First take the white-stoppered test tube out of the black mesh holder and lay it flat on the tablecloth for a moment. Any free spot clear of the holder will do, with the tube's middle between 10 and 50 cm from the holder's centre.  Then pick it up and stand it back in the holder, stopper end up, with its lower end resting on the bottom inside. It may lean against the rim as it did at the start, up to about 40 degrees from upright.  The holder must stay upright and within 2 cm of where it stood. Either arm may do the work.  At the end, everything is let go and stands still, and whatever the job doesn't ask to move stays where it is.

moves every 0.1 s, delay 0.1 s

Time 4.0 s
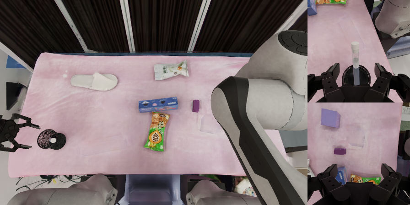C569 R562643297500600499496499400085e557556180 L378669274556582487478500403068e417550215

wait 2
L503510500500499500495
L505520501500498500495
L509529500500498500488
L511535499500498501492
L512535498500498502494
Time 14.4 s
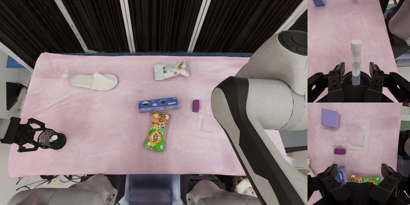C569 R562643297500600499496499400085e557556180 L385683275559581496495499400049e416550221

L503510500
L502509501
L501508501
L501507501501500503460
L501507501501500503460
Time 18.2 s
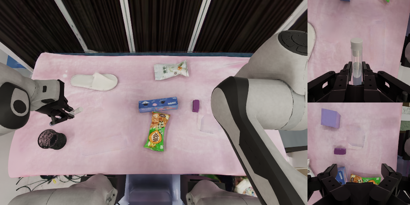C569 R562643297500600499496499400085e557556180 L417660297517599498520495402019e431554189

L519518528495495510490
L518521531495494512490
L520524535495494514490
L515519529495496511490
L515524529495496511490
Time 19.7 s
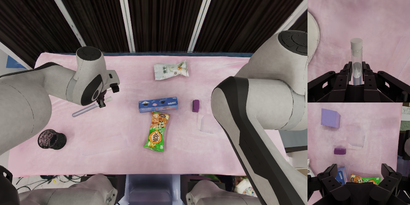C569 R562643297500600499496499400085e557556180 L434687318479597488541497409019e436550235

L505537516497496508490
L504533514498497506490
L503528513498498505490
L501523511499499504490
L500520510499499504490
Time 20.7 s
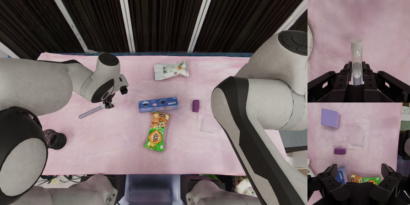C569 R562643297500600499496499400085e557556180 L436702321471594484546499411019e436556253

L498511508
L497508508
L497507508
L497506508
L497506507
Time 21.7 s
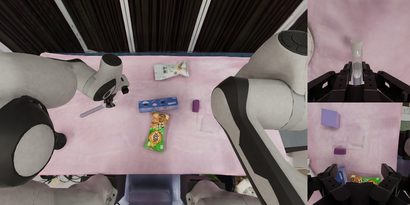C569 R562643297500600499496499400085e557556180 L436705323470594483546499411019e436558257

L499498499
L499498498
L499498498
L499498498
L499498498
L499498498
L499498498
L499506498
L499513498
L500518498
L501521498
L503521500
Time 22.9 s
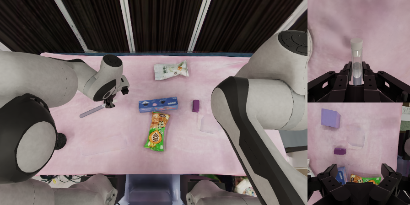C569 R562643297500600499496499400085e557556180 L435707322468593483546499411019e436559259

L503520502
L503518504
L503517505
L504517506
L504516506
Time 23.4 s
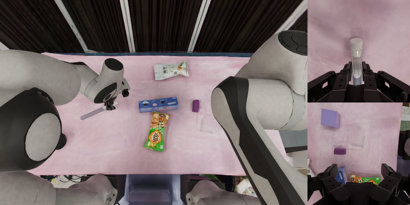C569 R562643297500600499496499400085e557556180 L435712321468593482546499411019e436561262

L504513506
L504510506
L504508506
L504507506
L503506504
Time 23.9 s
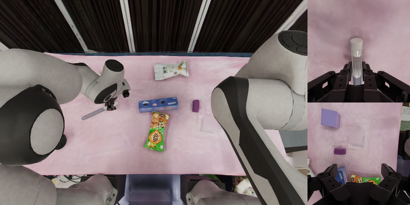C569 R562643297500600499496499400085e557556180 L435714322468593482546499411019e437562264

L502505502
L501503501
hold
hold
L500499500500500500531
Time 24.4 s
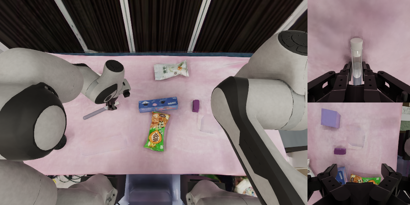C569 R562643297500600499496499400085e557556180 L436715323469594483546499411019e437563265

L500499500500500500531
L500499500500500500531
L500499499500500500523
L500499499500500500514
L500499499500500500506
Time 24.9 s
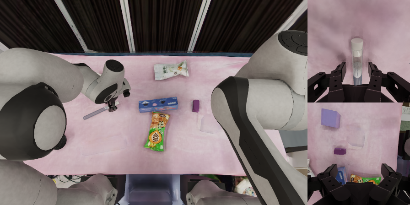C569 R562643297500600499496499400085e557556180 L436715323469594483546499411047e437563265

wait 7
L500489499
L500478499
L501468499
L502461497
L503469494
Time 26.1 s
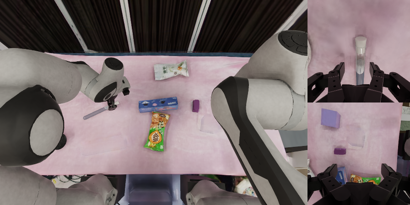C569 R562643297500600499496499400085e557556180 L436711325469594485547501412049e437561263

L503479491
L502489490497501499500
L502496489496501499500
L502498490496501499500
L503498491496501499500
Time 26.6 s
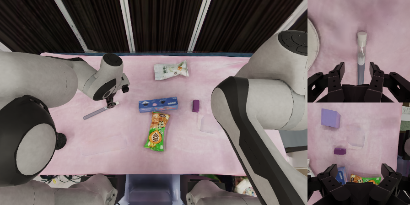C569 R562643297500600499496499400085e557556180 L436705325468594486547502412049e437558258

L502497494497501499500
L501497496
L500497498
L499498499
hold
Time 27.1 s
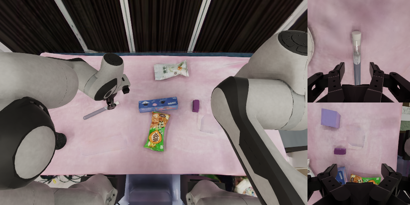C569 R561643297500600499496499400085e557556180 L437705323469594483546499411049e437558257

hold
hold
hold
hold
hold
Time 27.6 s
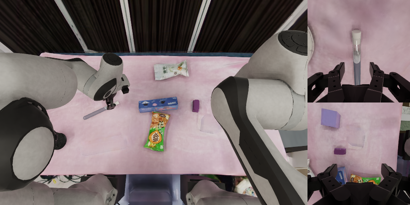C569 R562643297500600499496499400085e557556180 L436704323469594483546499411049e437558257

hold
L500510501500499500500
L499517501
L499519501500498500500
L499522502
L500523505
L500522507503498500500
L499520508503498500500
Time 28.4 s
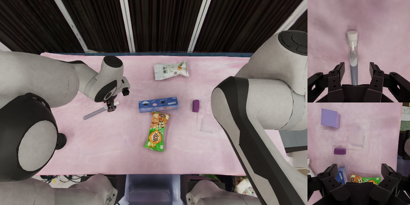C569 R562643297500600499496499400085e557556180 L437708321470593481546497411049e437559259

L498518509503499501500
L497517509503499501500
L497517510503499501500
L498517510503499501500
L498515511503499502500
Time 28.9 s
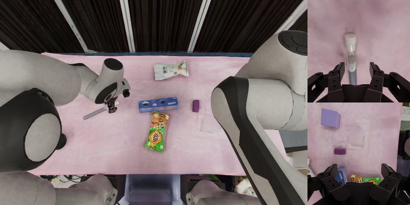C569 R562643297500600499496499400085e557556180 L437712320471594480547496412049e436561262

L498512511503499502500
L498510511503499502500
L498509511503499501500
L498508511503499501460
L498508511503499501460
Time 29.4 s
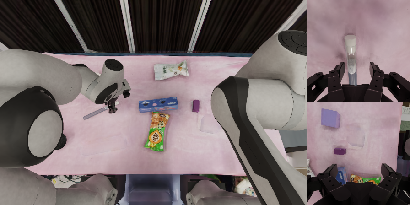C569 R562643297500600499496499400085e557556180 L437713320471594481547496412048e436562263

L498508509503499501460
L500506505502500501463
L501504502501500501471
L502501501500500501480
L501501500500500500481
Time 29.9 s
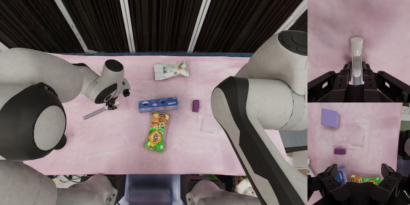C569 R562643297500600499496499400085e557556180 L436715323470594483548499412019e437563265

L501501499500500500481
L501501499500500500481
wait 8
L499490498
L499480497
L495465493500502497490
L491450488501504494490
L484434479502507488490
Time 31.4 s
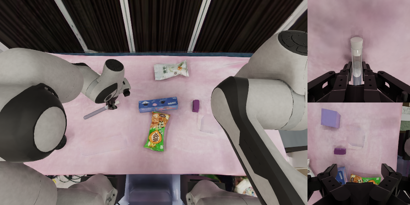C569 R562643297500600499496499400085e557556180 L436714323470594484547500412019e437561263

L476424471503509484490
L478437472503508487490
L476439467504509486490
L477441462504511483490
L474440457505514480490
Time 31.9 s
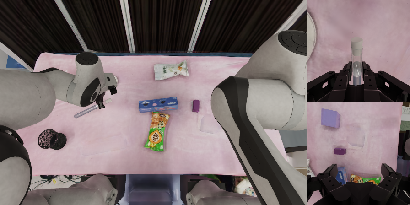C569 R562643297500600499496499400085e557556180 L430695319485598488540495408019e434552241

L469438453506515478490
L468439450506515477490
L471441449507515476490
L474445449507515476490
L476448449508516475490
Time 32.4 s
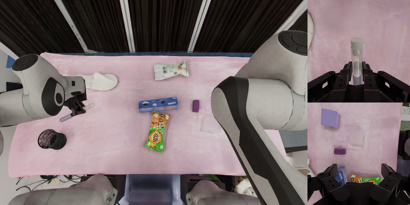C569 R562643297500600499496499400085e557556180 L416677306508599493525491403019e431549214

L479454452508515477490
L482460455508514478490
L486465460507512480490
L487470463507512482490
L486473467506511484490
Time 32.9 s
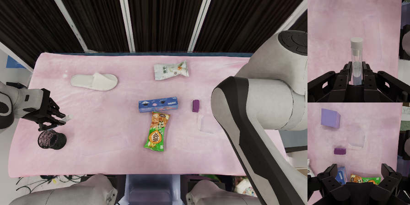C569 R562643297500600499496499400085e557556180 L405665290531595496510492401019e429553194

L487476470506510485490
L489479474505509488490
L491484478505508490490
L493487480504508492490
L495489482504508493490
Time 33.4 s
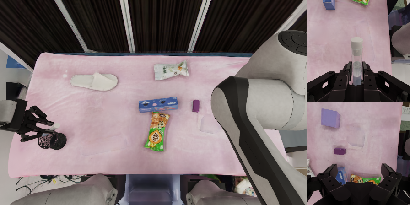C569 R562643297500600499496499400085e557556180 L398661281544590497503495400019e428554189

L496490484503507494490
L497491485503507495490
L497492486503506495490
L497492486503506495490
L497492486503506495490
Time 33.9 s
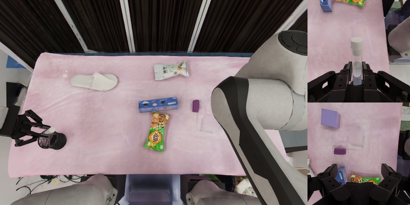C569 R561643297500600499496499400085e557556180 L395661278547588497500497400019e427555189

L499491488502506495490
L501491491502506496490
L502491493502505496490
L503491494502505497490
L503491494502505497490
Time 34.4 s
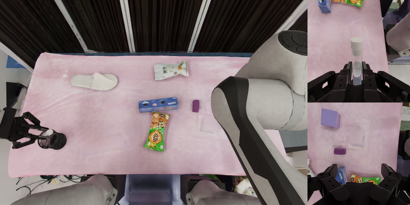C569 R562643297500600499496499400085e557556180 L394661276548587497499497400019e427555189

L504491494503505497490
L503492495503504497490
L503493497502502498490
L503495499
L504496501
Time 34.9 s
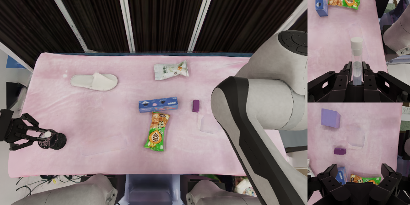C569 R562643297500600499496499400085e557556180 L394659274550586496495498400019e427555189

L503498502
L503499502
L503500502
L502501501
L502502500
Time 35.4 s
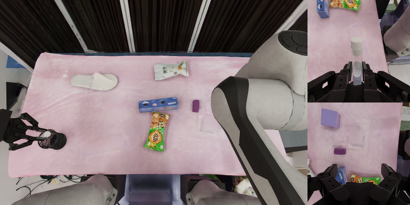C569 R562643297500600499496499400085e557556180 L395658275551586497495499400019e428555188

L501502500
L501502499
L501502499
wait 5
L495512501500500499490
L491524502500500497490
L486538502500500496490
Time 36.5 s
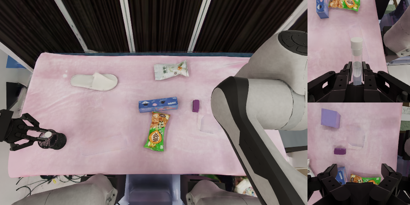C569 R562643297500600499496499400085e557556180 L395659274551586496495499400019e427555189

L482547503500500495490
L482546503500501495490
L483543504499502496490
L483537504499502497490
L482530505499502498490
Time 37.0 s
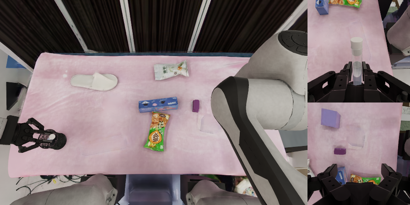C569 R561643297500600499496499400085e557556180 L392673274557582498497500400019e422551202

L482525504
L484519504
L485516504500502500490
L487514504
L487513503
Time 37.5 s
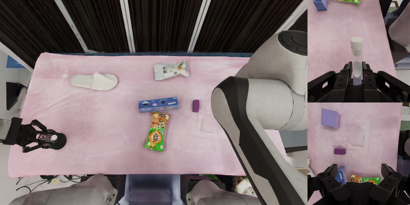C569 R562643297500600499496499400085e557556180 L390680274560580497497499400019e419550214

L487513503500502500490
L488513503
L488513503
L489511502
L490508502
